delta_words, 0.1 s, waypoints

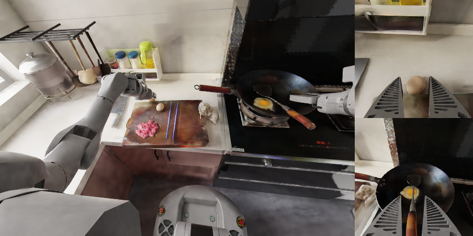R 439 406 409, -3 61 79, 100 0 4, 54. L -233 610 699, 0 77 64, 100 1 -1, 68. Base. Head 9 51. Camera 663, -7 77 64, 100 9 0

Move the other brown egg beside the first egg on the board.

R right 1 up 1 tipright 1 open 2 L down 16 away 5 tipnear 4 open 1 B500500500 E500499
